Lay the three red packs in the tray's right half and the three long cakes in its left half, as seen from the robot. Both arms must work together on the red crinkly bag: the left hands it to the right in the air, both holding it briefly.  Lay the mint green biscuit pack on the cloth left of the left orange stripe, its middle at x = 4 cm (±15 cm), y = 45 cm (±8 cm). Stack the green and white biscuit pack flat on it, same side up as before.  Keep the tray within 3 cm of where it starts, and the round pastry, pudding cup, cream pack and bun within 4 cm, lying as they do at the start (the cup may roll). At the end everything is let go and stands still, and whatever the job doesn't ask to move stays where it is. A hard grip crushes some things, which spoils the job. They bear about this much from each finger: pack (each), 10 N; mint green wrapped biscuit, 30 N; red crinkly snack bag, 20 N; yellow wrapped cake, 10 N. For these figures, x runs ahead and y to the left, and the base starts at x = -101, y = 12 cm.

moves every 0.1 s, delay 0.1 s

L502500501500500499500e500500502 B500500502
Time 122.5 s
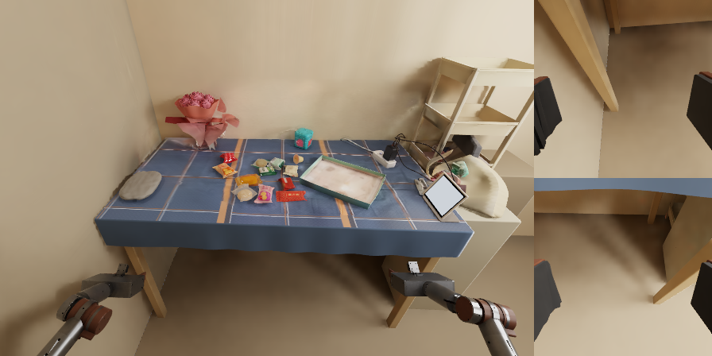C536 R618697381501564577600499500072e620656247 L384703380499567574600503499072e380656248 E500536

R499504497 L508498506498498497500e503500509
R498505497 L517496509496497493500e504500517
R499503498 L526492514496497490500e506499523
R499503498 L533489516494496488500e507498530
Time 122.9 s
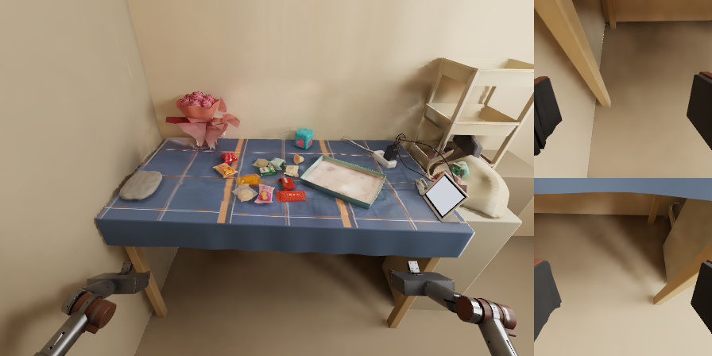C536 R618697381501564577600499500072e620656247 L389703381502571571600496501072e381656252 E500536

R499503498 L541485517492496486500e508497537
R499502498 L547480517490496486500e509494542
L551476515488496486500e510491546
L555470512488497486500e511488548
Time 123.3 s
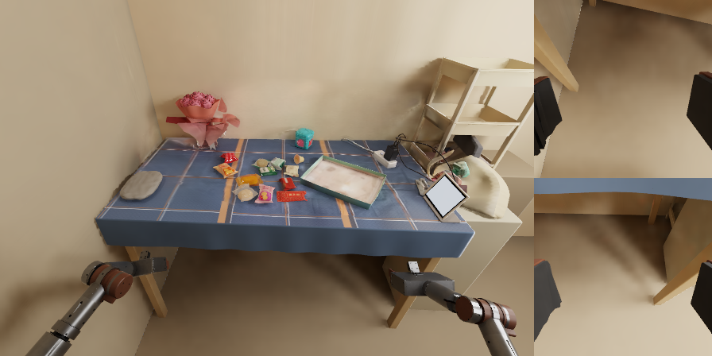C536 R619697381501564577600499500072e620656247 L407698386513579560597477510072e384654267 E500536

L555464507486498488500e512484549
L552460502485499490500e512480552
L549455498485499493500e512477551
L543452492485499496500e512473550
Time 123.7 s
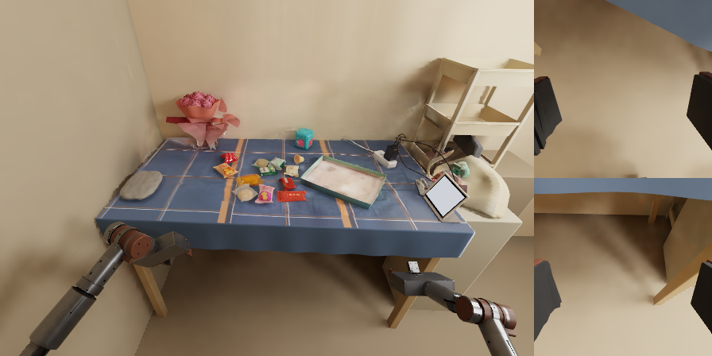C536 R619697381501564577600499500072e620656247 L429684385525588540591465520072e388647287 E500536

L536450488485500498500e512470548
L527449484486501501500e511467545
L519449483487501505500e511466542
L511450482489500507500e510465539
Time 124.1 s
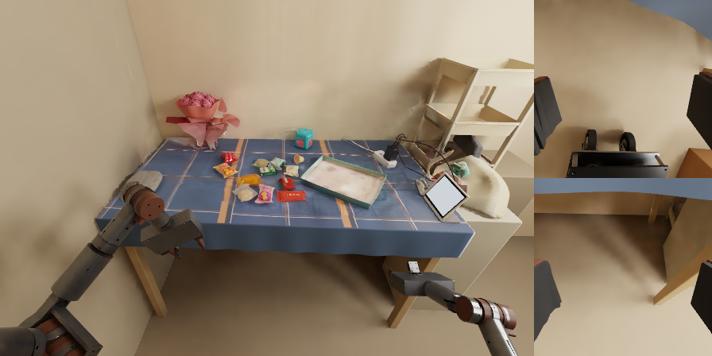C536 R619697381501564577600499500072e620656247 L442665377524595518591471529072e392635306 E500536

L504451483491500508500e509466534
L498455484492500509500e508467529
L496459487495500510500e507469525
L493464489496500509500e506472520
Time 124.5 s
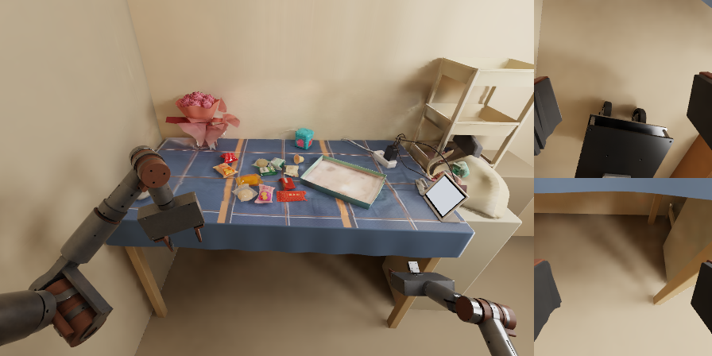C536 R619697381501564577600499500072e620656247 L442647369512599504594488532072e396622319 E500536

L493470492497499508500e505477516
L495477495499499506500e504483511
L497485498500500503500e503490506
L499493500e502495503
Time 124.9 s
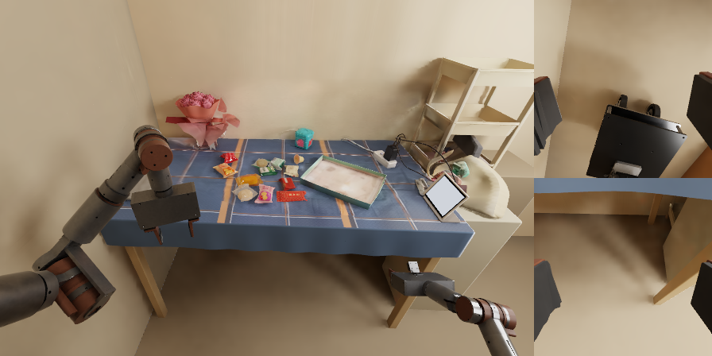C536 R619697381501564577600499500072e620656247 L439637365501600499594500533072e397614325 E500536

L501497501
L501498501
L501498501
L501498501
L501497501
L500498501
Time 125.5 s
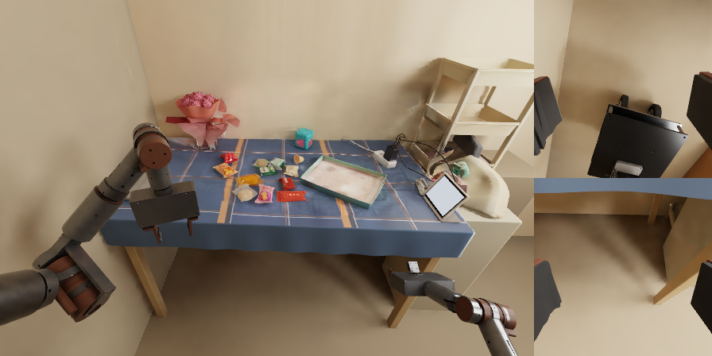C536 R619697381501564577600499500072e620656247 L439636365500600500594500533072e397613325 E500536

hold
R497500501e499500502
R488500502498500502500e495500507
R475500504495499504500e490500514
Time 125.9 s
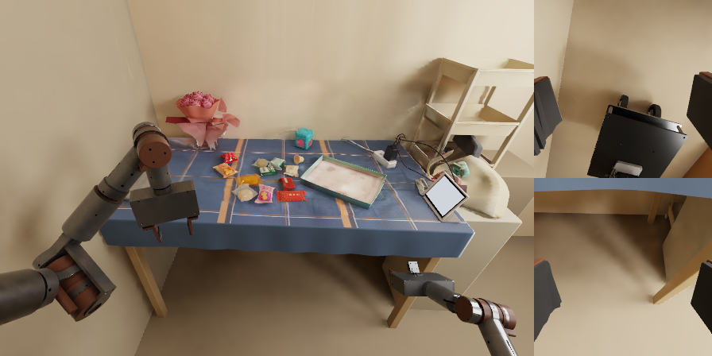C536 R618697381501565576600499500072e619656248 L439636365500600500594500533072e397613325 E500536

R463497507494499505500e485500520
R454494508492499506500e480499525
R446490507491499506500e476497530
R441484507490499506500e473495534
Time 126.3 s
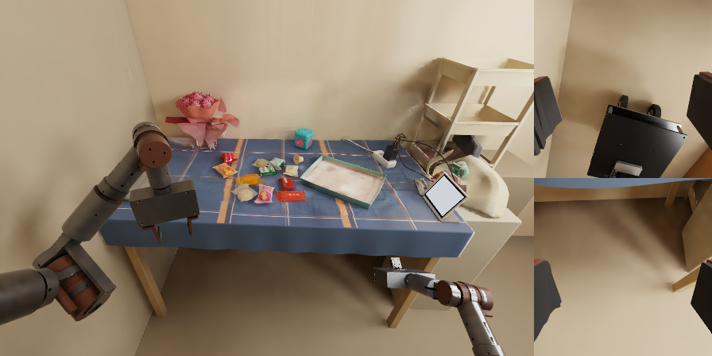C536 R602697382495573568600507500072e613656257 L439636365500600500594500533072e397613325 E500536

R439478505489500506500e470492538
R439470504489501504500e468489540
R441463501489501503500e467485541
R445457498490502502500e467481541
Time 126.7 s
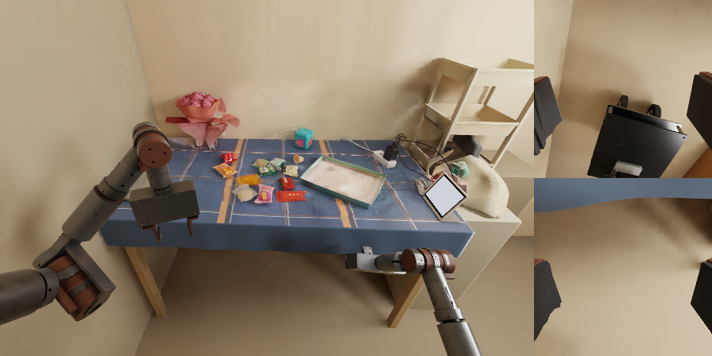C536 R577688383490584553599514497072e600652272 L439636365500600500594500533072e397613325 E500536

R450452495491504499500e467478539
R456447492492505498500e467475538
R463444489493506497500e468472535
R469443487495508496500e470471532
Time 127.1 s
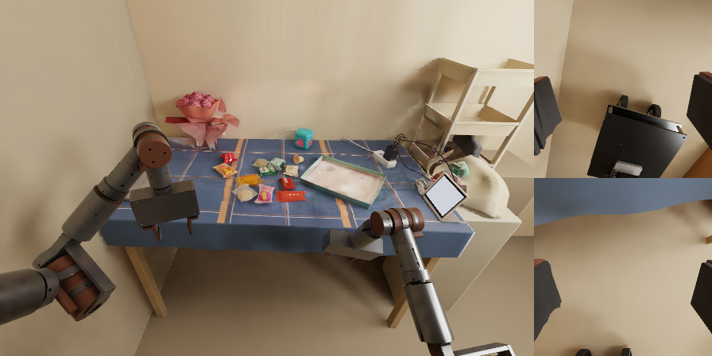C536 R557669379494591540599512488072e587643288 L439636365500600500594500533072e397613325 E500536

R474444486496509496500e472471529
R479447485497508496500e475471525
R484451484499508496500e478474520
R487457485500508497500e482477516
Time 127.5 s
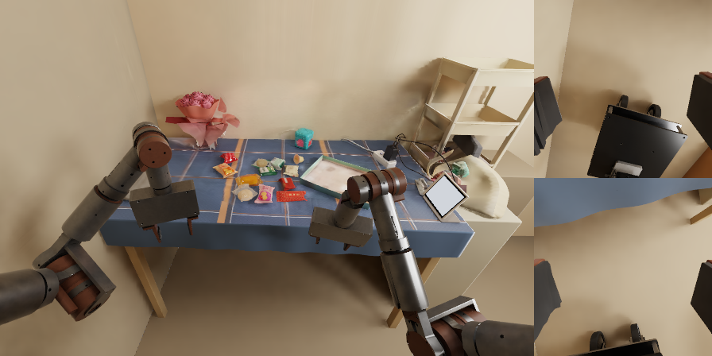C536 R548647371505594534596504474072e576631299 L439636365500600500594500533072e397613325 E500536

R490466486500507498500e486480512
R494475490500505498500e490485509
R497485494e494491505
R499494498e497497502
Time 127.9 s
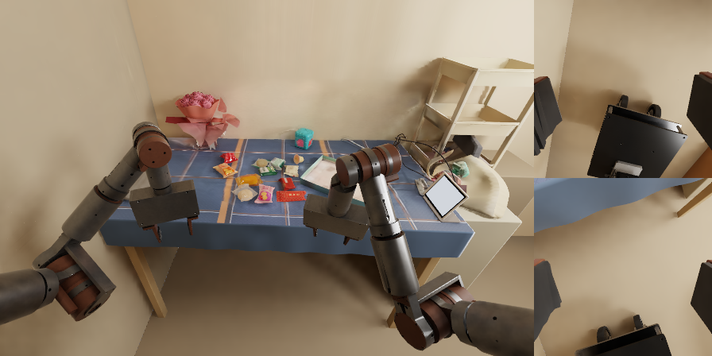C536 R544635366511594533594501465072e571624304 L439636365500600500594500533072e397613325 E500536

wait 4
B505500500
B510500500
B515500500
B518500500
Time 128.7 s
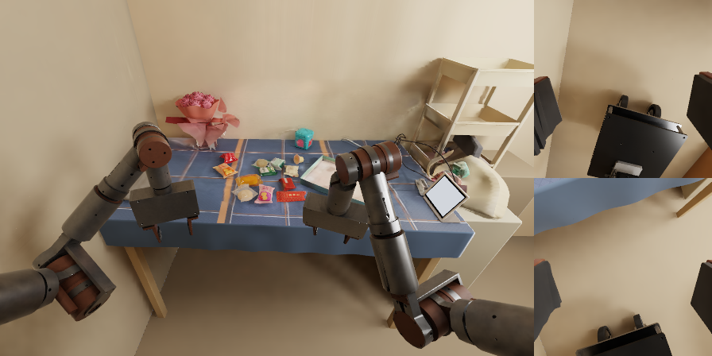C535 R544631369512594533593501464072e569621307 L439633369500600500595500532072e397610329 E500536

B519500500
B519500500
B519500500
B520500500
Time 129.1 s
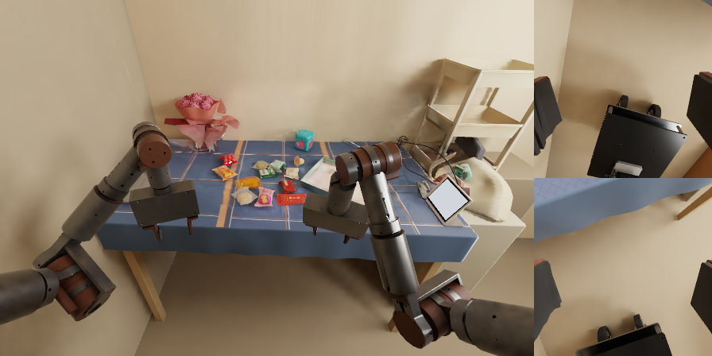C535 R545631370511594533594501465072e571621308 L440633369500600500594500533072e398610329 E500536

B520500500
B520500500
B520500500
B519500500
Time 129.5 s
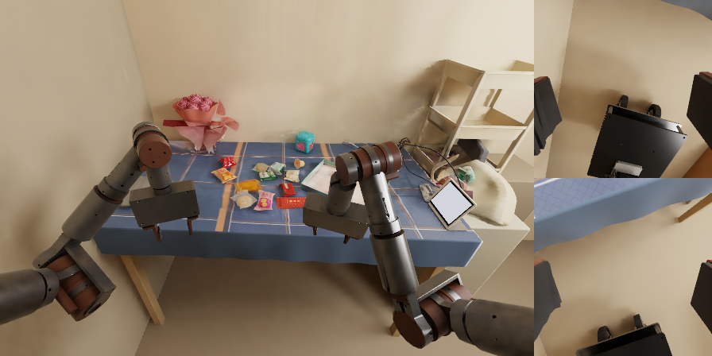C535 R545629368511594533594501465072e570619307 L439631368500600500594500533072e398609328 E500536

B519500500
B519500500
B520500500
B520500500
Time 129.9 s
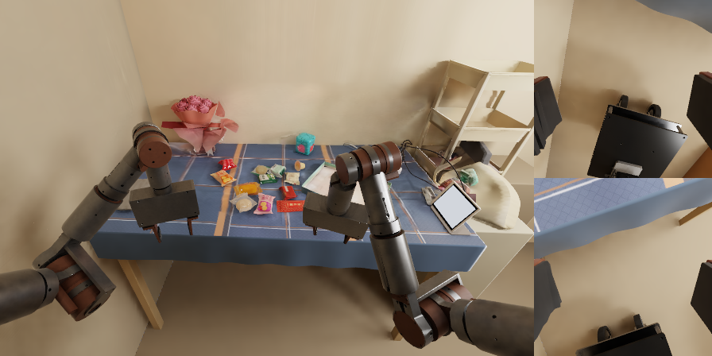C535 R548631369512594533593501464072e573620308 L443633370500600500595500532072e401610330 E500536

B520500500
B520500500
B520500500
B519500500
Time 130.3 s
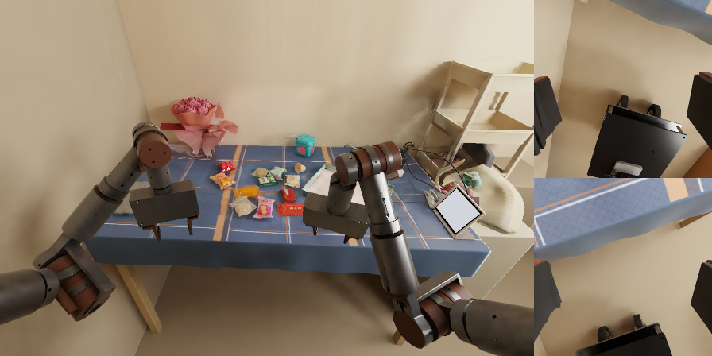C535 R543626374512594533594501465072e569615312 L438628373500600500595500533072e396605334 E500536

B519500500
B519500500
B520500500
B520500500
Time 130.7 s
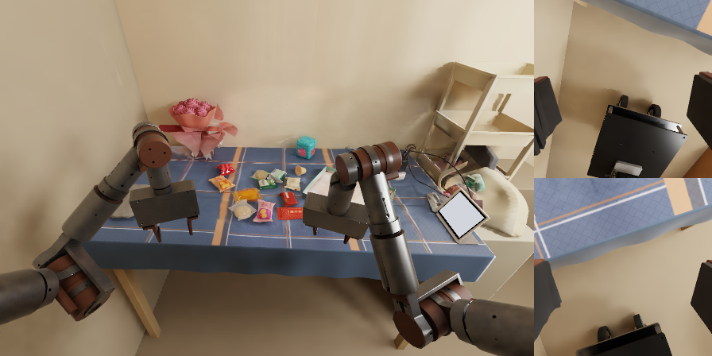C535 R543629369511594533594501465072e569619307 L438631368500600500594500533072e396608328 E500536

B520500500
B520500500
B519500500
B519500500
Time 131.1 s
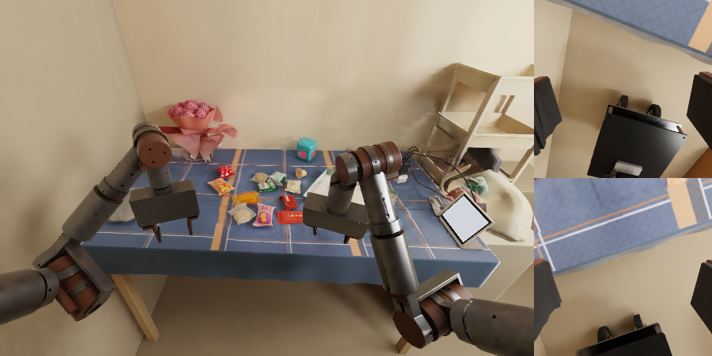C535 R549630367512594533594501465072e575619305 L444632367500600500595500533072e402609327 E500536

B519500500
B520500500
B520500500
B520500500
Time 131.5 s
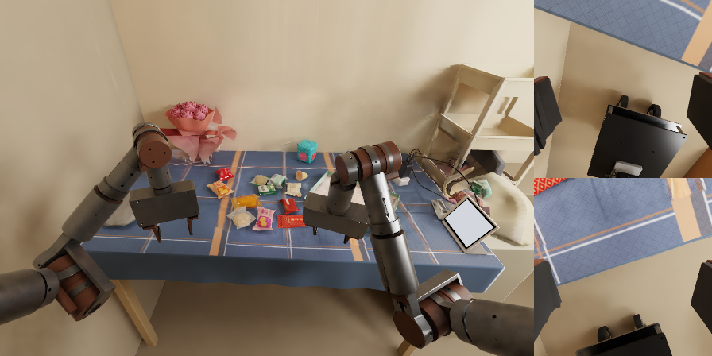C535 R543629369511594533594501465072e569619308 L438631368500600500594500533072e396608328 E500536

B520500500
B520500500
B520500500
B520501500
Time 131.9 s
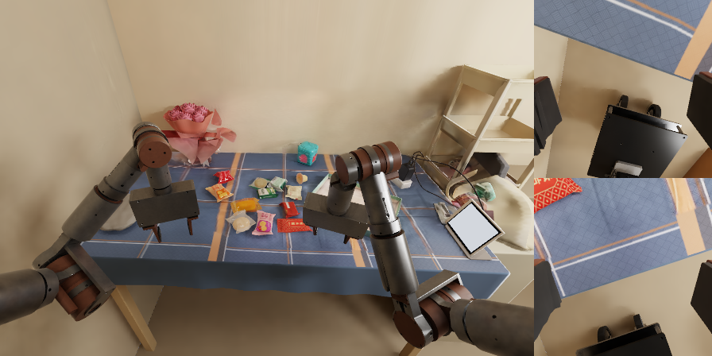C537 R543634369511594533594501467072e570624308 L438636366500600500594500535072e397613325 E500536

B519501500
B519501500
B519501500
B519501500
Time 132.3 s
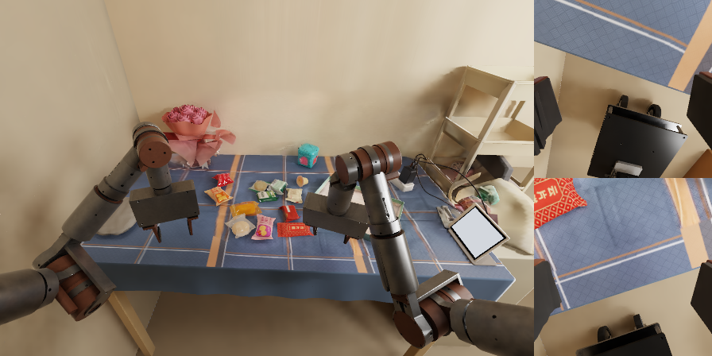C536 R545630369511594533594501466072e571620308 L440632367500600500594500534072e398610327 E500536

B520501500
B520501500
B520501500
B520501500
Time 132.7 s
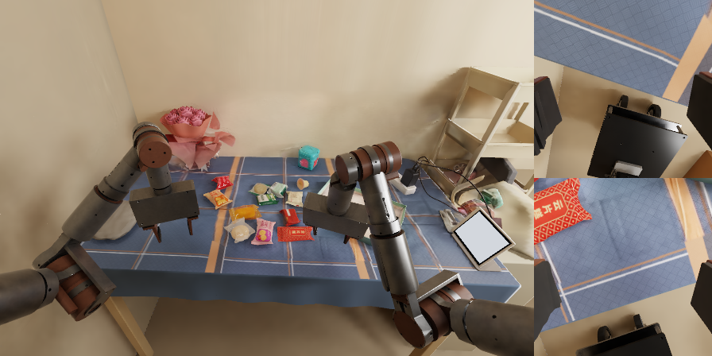C535 R543633366512594533594501465072e568623304 L438635365500600500594500533072e396612326 E500536

B519501500
B519501500
B519501500
B520501500
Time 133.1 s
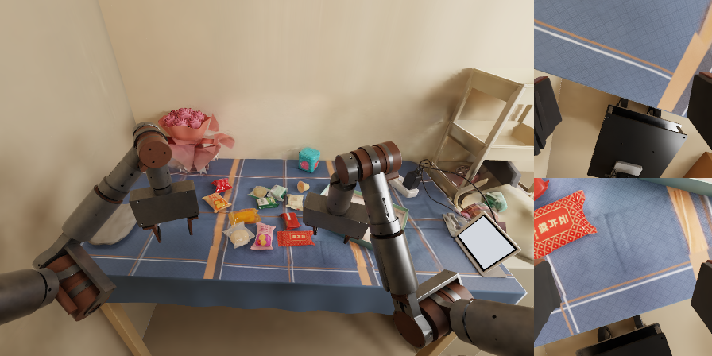C536 R546632368511594533594501465072e571621306 L440634367500600500594500533072e399611327 E500536

B520501500
B520501500
B520501500
B519501500
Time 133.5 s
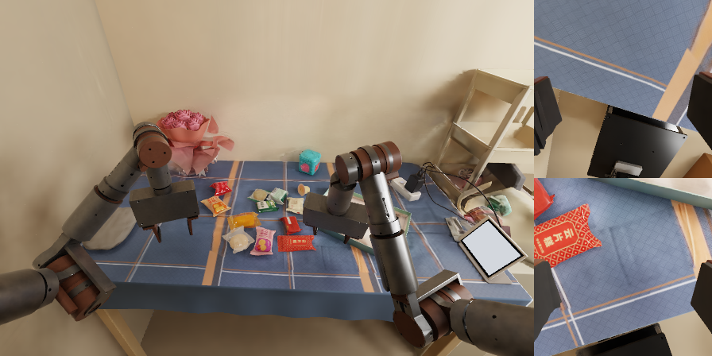C535 R544628371512594533593501464072e570617309 L439630371500600500595500532072e397607332 E500536

B519501500
B519501500
B520501500
B520501500
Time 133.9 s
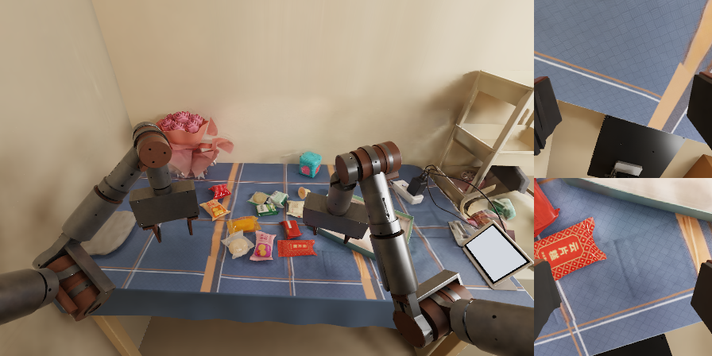C535 R546630369512594533593501464072e571619307 L440632370500600500595500532072e398609331 E500536

B520501500
B520501500
B520501500
B520501500
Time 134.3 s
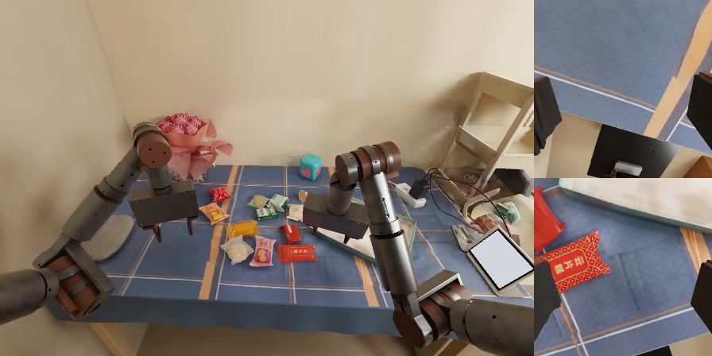C534 R549629371512594532593501463072e574618309 L444631373500600500595500531072e401608334 E500536

B519501500
B519501500
B519501500
B519501500
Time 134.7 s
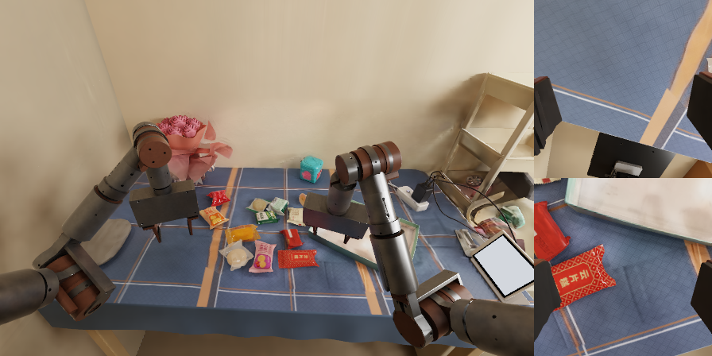C535 R546635369512594533594501465072e571624308 L440636369500600500595500533072e399614329 E500536

B520501500
B520501500
B520501500
B520501500
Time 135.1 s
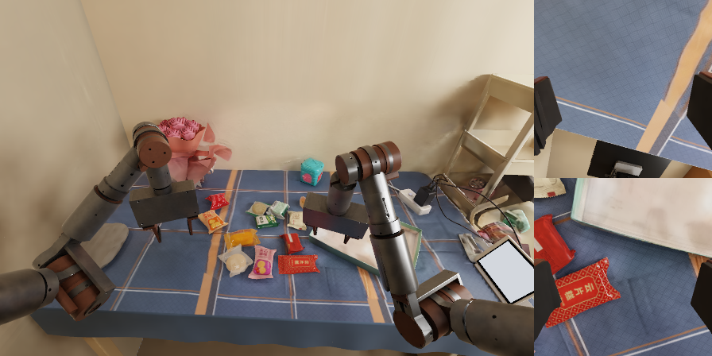C535 R542630366512594533593501464072e567620304 L437632366500600500595500532072e395609326 E500536

B520501500
B519501500
B519501500
B514501500
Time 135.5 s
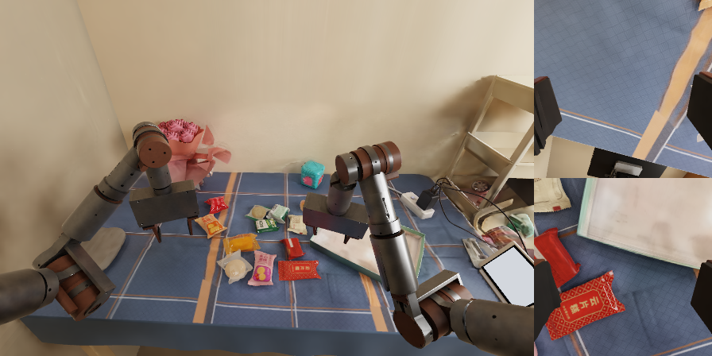C535 R545631368512594533593501465072e570621306 L440633368500600500595500533072e398611328 E500536

B510501500
B505501500
hold
hold
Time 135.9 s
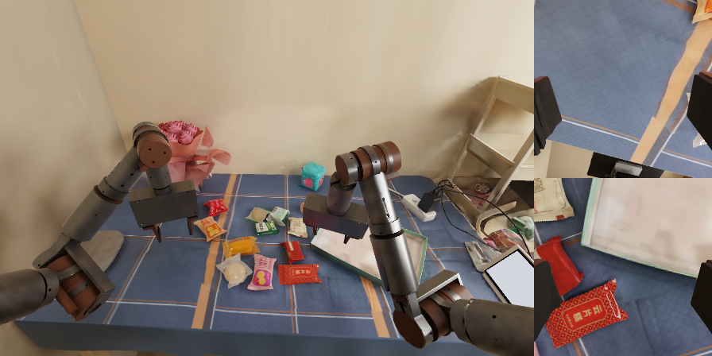C536 R542632366512594533593501464072e567622305 L437634367500600500595500532072e395611328 E500536

hold
R494500500e499498501
R479502500499496501500e497494504
R461505498497490502500e495489507
R447508493494487502500e493484509
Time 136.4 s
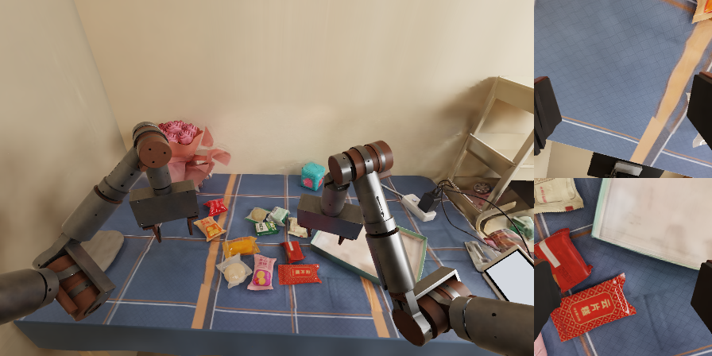C536 R536633366510595531595501468072e567620306 L437634367500600500595500532072e395611328 E500536

R440512486492487503500e492480511
R441515479491487503500e493479512
R447517474489489501500e493477512
R456518472488493500500e492476512
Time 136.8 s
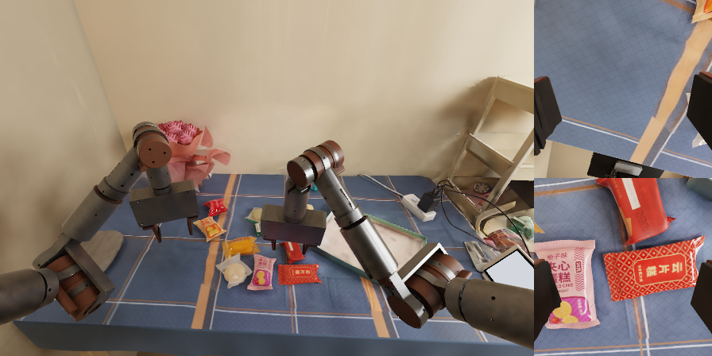C536 R511639359500598519599503486072e564612310 L437634367500600500595500532072e395611328 E500536

R466517473488496500500e493478510
R477514476490498499500e494481508
R485510482492500499500e496485506
R493506491495501499500e497490504
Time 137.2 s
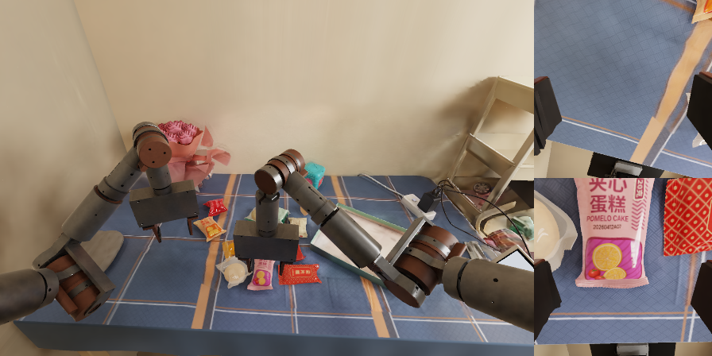C536 R498646349499600503600501491072e561604314 L437634367500600500595500532072e395611328 E500536

R498502497e499496502
hold
hold
hold
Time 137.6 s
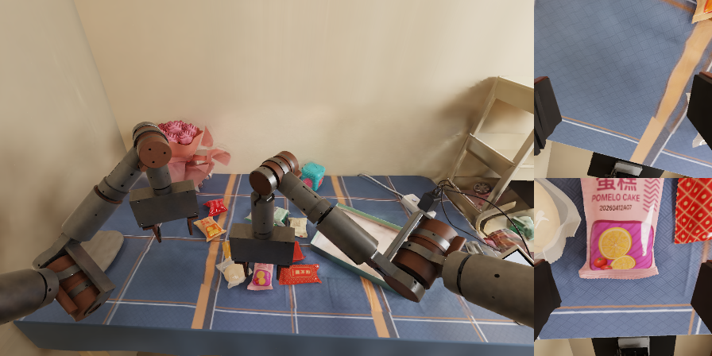C536 R496647347500600500599500490072e561602315 L437634367500600500595500532072e395611328 E500536

hold
R500501506e499497502
R500500518e498488505
R501499531e497479509
R502499537e496473510
R503498533e496475509
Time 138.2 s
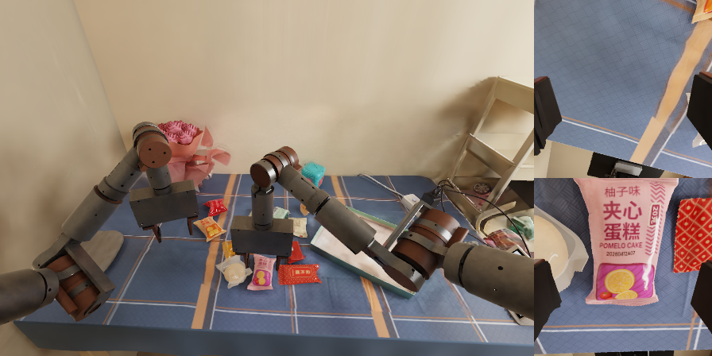C536 R497648356500600500600500490072e560597317 L437634367500600500595500532072e395611328 E500536

R503498521e498483506
R502498508e499493503
R501499502
hold
